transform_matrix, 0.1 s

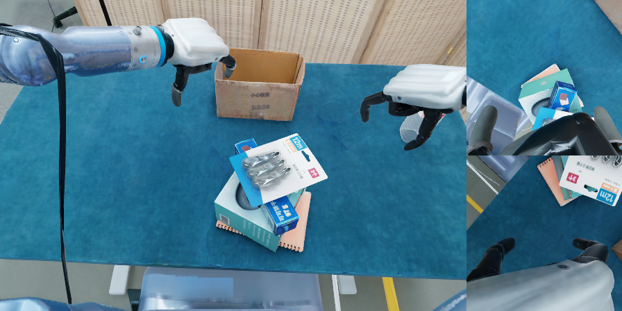R 356 -257 274, -12 12 -98, 70 72 0, 75, tips 10 83 129, 3 143 142, -8 83 87, -26 81 81, -40 82 67. L 424 79 294, -13 -11 -99, 66 -75 0, 98, tips 20 74 130, 31 161 133, 33 87 88, 41 86 64, 54 83 51. Camera 0 0 697, 56 2 -83, 6 -100 1
right matrix: -0.706 0.698 -0.121 0.356 0.687 0.716 0.124 -0.257 0.173 0.005 -0.985 0.274; gripper: 0.075; thumb: 0.010 0.083 0.129; index: 0.003 0.143 0.142; middle: -0.008 0.083 0.087; ring: -0.026 0.081 0.081; little: -0.040 0.082 0.067
left matrix: 0.741 0.660 -0.125 0.424 0.650 -0.751 -0.113 0.079 -0.169 0.002 -0.986 0.294; gripper: 0.098; thumb: 0.020 0.074 0.130; index: 0.031 0.161 0.133; middle: 0.033 0.087 0.088; ring: 0.041 0.086 0.064; little: 0.054 0.083 0.051

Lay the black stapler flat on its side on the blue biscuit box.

done
